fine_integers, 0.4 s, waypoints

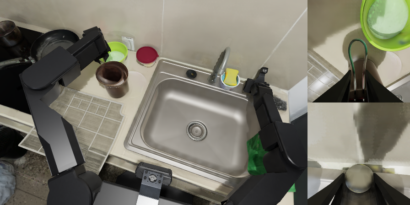R 818 -391 27, 77 -1 -64, -2 -100 -1, 48. L 679 380 149, 6 5 -100, 69 -72 1, 24. Base. Camera 152 -13 860, 45 11 -88, 24 -97 0
81828,-39114,2748,-28471,303,-13262,4760,67859,38028,14862,-28926,-11564,-1185,2417,0,0,0

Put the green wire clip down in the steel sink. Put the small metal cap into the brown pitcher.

77978,-38915,5152,-28728,234,-12903,4144,67682,37854,21252,-29041,-11227,-1102,1886,8,-1,23
